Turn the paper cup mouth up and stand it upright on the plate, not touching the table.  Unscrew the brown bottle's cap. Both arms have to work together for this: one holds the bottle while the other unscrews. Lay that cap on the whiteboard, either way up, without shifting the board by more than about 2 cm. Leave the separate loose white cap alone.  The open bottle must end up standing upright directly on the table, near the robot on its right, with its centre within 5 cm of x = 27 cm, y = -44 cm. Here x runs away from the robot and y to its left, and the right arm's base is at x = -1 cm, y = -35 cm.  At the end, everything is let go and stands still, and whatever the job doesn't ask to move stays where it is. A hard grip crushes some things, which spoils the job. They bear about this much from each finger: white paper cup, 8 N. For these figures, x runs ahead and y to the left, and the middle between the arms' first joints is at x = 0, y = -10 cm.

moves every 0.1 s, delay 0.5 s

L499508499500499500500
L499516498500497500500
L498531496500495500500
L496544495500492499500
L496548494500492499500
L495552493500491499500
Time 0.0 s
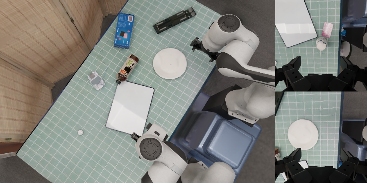C580 R577767344500600500583500445085e676683278 L509768239499600499582501443085e607683173

L495553493500490499500
L495554493500489499500
L496541495500492499500
L496542495500492499500
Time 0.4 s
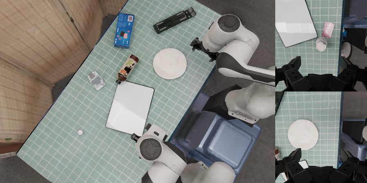C580 R577767344500600500583500445085e676683278 L508776238498600499584501446085e606682174

L495541496501492499500
L496541496501492499500
L497535496500493499500
L498531496500493499500
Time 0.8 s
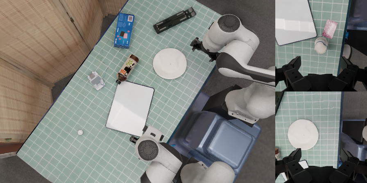C580 R577767344500600500583500445085e676683278 L507790236499600499588501453085e601680178

L497527497500494499500
L497525497500494499500
L498523497500495499500
L498520497500495499500
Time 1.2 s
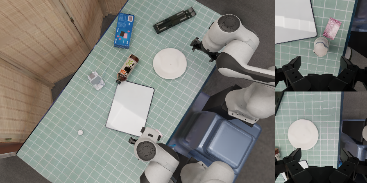C580 R577767344500600500583500445085e676683278 L507799235499600500591501458085e595677182

L499516498500496499500
L499515498501496500500
L499515498501496500500
L499516498501496500500
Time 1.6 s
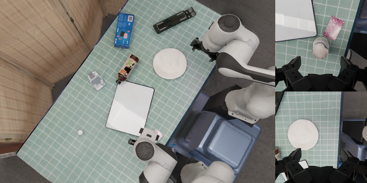C580 R577767344500600500583500445085e676683278 L506805235500600499592500461085e590676185

L500516497500496499500
L500513497500497499500
L500510498
L499508498
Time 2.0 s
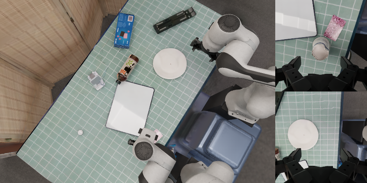C580 R577767344500600500583500445085e676683278 L506807235500600500593500463085e588675187

L499506499
L499506499
L499506499
L500506498
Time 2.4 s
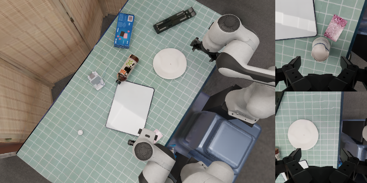C580 R577767344500600500583500445085e676683278 L506810234500600500593500464085e586675188

L500505499
L501503499
hold
hold
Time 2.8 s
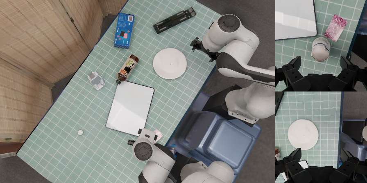C580 R577767344500600500583500445085e676683278 L505811234500600500594500465085e585675189

hold
hold
hold
hold
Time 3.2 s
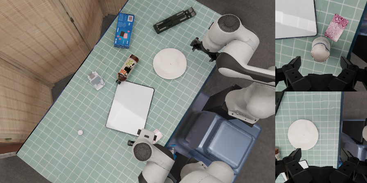C580 R577767344500600500583500445085e676683278 L505812234501600500594499466085e583675189

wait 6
L501506500
L501515500
L501521500
L501525500
L500525500
L499523501
L498520501
L498515502
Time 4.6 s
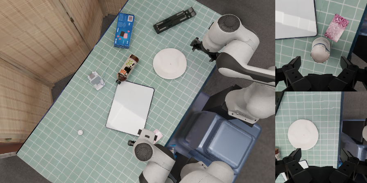C580 R577767344500600500583500445085e676683278 L506813234499600500594501466085e583675190

L498514502
L498513502
L498514502
L498514501
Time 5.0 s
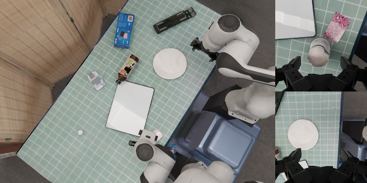C580 R577767344500600500583500445085e676683278 L506818234499600500594501466085e578675192

L498511501499500499469
L498509501499500499469
L498507501499500499472
L497506501500500499482
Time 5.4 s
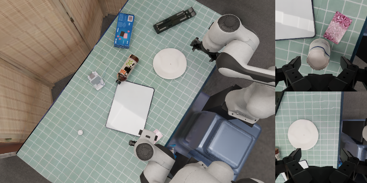C580 R577767344500600500583500445085e676683278 L506821234499600500594501466085e575675194

L497505501500500499492
L497505501
L497503501
L497502501
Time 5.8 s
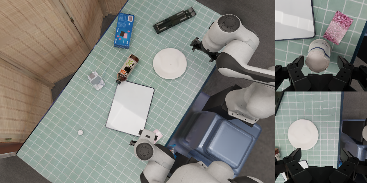C580 R577767344500600500583500445085e676683278 L507823234500600500594500466063e573675196

L497500501
L498499501
hold
hold
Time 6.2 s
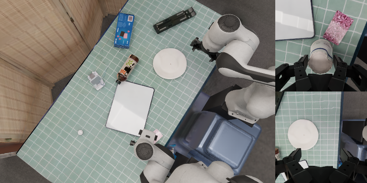C580 R577767344500600500583500445085e676683278 L507824234500600500594500466055e571675196

hold
hold
hold
hold
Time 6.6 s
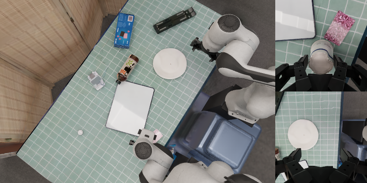C580 R577767344500600500583500445085e676683278 L506824234500600500594500467055e570675197

hold
hold
hold
hold
L501501500
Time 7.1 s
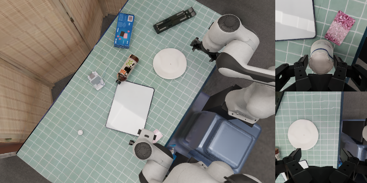C580 R577767344500600500583500445085e676683278 L506824234500600500594500466055e570675197

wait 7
L501513499
L501515499
L500515500
L499513500
L498510501
L498508502
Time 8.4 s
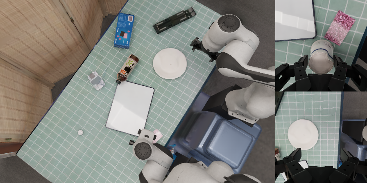C580 R577767344500600500583500445085e676683278 L506825234501600500594500466055e569675197

L498508501
L498508501
L498508501500496501500
L498508501500492501500
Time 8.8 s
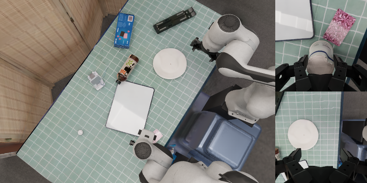C580 R577767344500600500583500445085e676683278 L507828234501600500594499466055e567676199

L498508501500488501500
L498508501500486501500
L498508501500485501500
L499508501500484501500
L500509500500484500500
L500509500500484500500
L501509500499488500500
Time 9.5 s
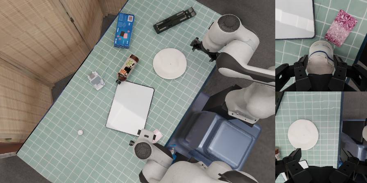C580 R577767344500600500583500445085e676683278 L506828234501600500596499473055e566676199

L501509500499491500500
L501509499499494500500
L501509499499496500500
L500500500500500500500
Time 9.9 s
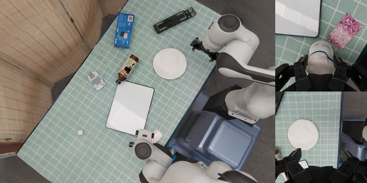C580 R577767344500600500583500445085e676683278 L506828234500600501599500484055e566676199

hold
hold
hold
hold
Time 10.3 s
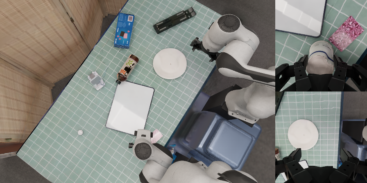C580 R577767344500600500583500445085e676683278 L506828234500600501600500491055e566676199

hold
hold
hold
R498498498 L500491500
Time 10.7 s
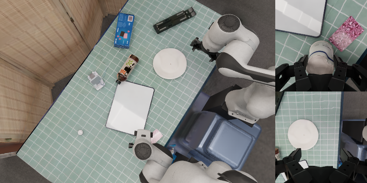C580 R577767344500600500583500445085e676683278 L506828234500600501600500491055e566676199

R496497497501500499500 L500482500
R493495495 L500467501501499499500
R491493493502500499500 L500454502501499498500
R491493493 L500449503502499498500
R487490490502501497500 L503446509505497492500
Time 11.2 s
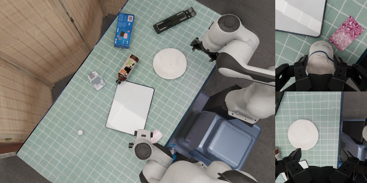C580 R577767344500600500583500445085e676683278 L506828234500600501600500490055e567676199

R484487487503501496500 L507447515508496486500
R479484484503501495500 L509454521511495481500
R475482482504501495500 L509461525512494478500
R473481481504501494500 L509468527512494476500
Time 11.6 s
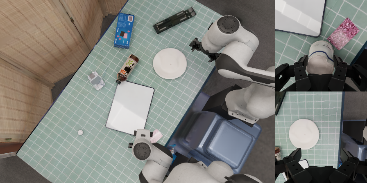C580 R575765343500600502584502446085e676683278 L506820235502600501600498491055e573675195

R472481481504501494500 L508472527512494474500
R472481482504501493500 L507475527512494474500
R472481483504501493500 L505477527511494474500
R472481484504501493500 L504478527511495474500
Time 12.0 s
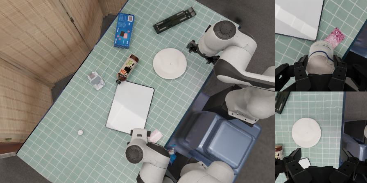C580 R570761339501600507584503446085e674682278 L508807240517598511598483496055e581675190

R472481484505501493500 L504478527511495473500
R472480485505501493500 L503478527511495473500
R471480484505501493500 L503478526511495473500
R471480484505501493500 L502478526511495474500
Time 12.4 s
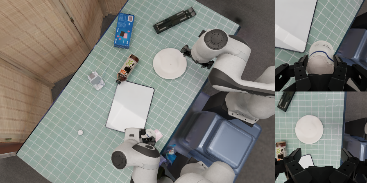C580 R562755332504599512584503447085e670681278 L512799247539589526592460498055e577675190

R470480484505501493500 L502478525511495474500
R470481484505501493500 L502478524511495474500
R470481483505501493500 L502477523511495474500
R470483482504501493500 L502477522511495473500
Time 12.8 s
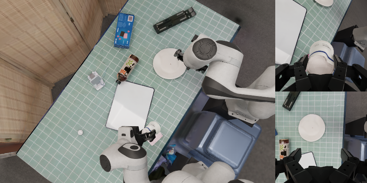C580 R554749327507598517585503447085e664679280 L515792256557572540579438497055e568675194

R469485480504501493500 L502477522511495473500
R469488478504502494500 L502477521511496474500
R469490477504502495500 L502477521511496474500
R470494474503502495500 L502476521511496474500
